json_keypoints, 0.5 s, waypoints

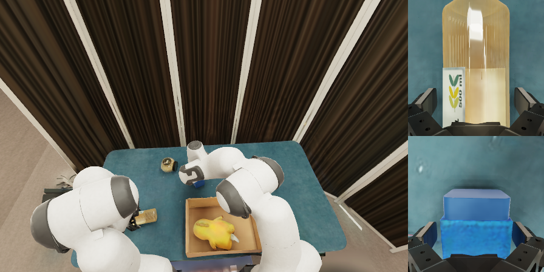R 514 62 39, 0 -1 -100, -43 90 -1, 85. L 277 377 30, 5 -26 -96, -98 -20 0, 85. Camera -75 12 1107, 66 1 -75, 0 -100 -1
{"right": {"points": [514.2, 62.7, 158.6, 537.0, 14.7, 38.9, 491.4, 109.2, 38.3]}, "left": {"points": [270.4, 408.2, 145.5, 225.3, 366.5, 29.8, 328.0, 387.6, 29.7]}}

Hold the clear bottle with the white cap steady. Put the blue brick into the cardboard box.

{"right": {"points": [515.7, 64.9, 157.5, 538.5, 17.4, 37.6, 492.9, 111.8, 37.3]}, "left": {"points": [270.5, 410.2, 144.4, 224.8, 369.0, 28.8, 327.6, 390.1, 28.3]}}
